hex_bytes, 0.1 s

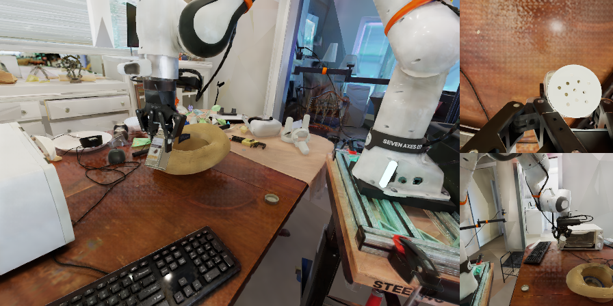R -161 235 537, 0 100 -8, 92 -3 -38, 41. Camera 421, 3 41 91, 100 -8 0

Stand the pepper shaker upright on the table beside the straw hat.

8578538597FD89E7FFFD9
